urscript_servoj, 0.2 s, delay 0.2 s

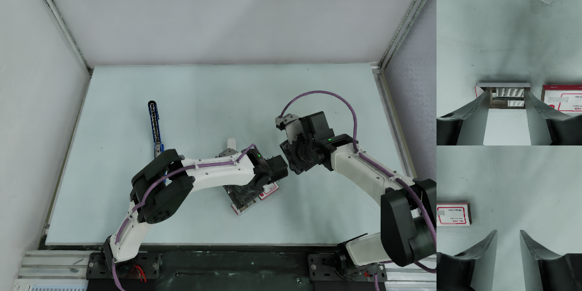R joints 19 82 48 -27 -8 -14, 289 -189 81, 43 29 -86, 58 -81 2, 29. L joints -63 124 90 -61 -20 -100, 201 -30 24, 28 22 -94, 59 -81 -1, 43. Camera -170 3 961, 51 4 -86, 2 -100 -4
servoj([0.3279, 1.4284, 0.8422, -0.4627, -0.1418, -0.2502]) # right
rq_move(169) # right
servoj([-1.1079, 2.1576, 1.5662, -1.0609, -0.3484, -1.7401]) # left
rq_move(128) # left

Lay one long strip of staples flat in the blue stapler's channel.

servoj([-1.1107, 2.1607, 1.5524, -1.0500, -0.3488, -1.7424]) # left
rq_move(126) # left
